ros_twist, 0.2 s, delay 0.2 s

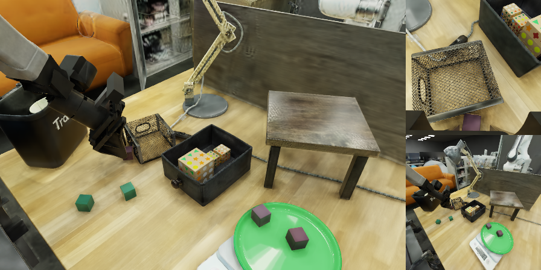R 415 85 32, 55 -41 -73, -59 -81 1, 44. Camera 143 -405 468, 61 51 -60, 63 -78 -2

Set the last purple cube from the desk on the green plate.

twist: {linear: {x: 0.000, y: 0.000, z: 0.000}, angular: {x: 0.00, y: -0.03, z: -0.02}}
gripper: {position: 0.044}
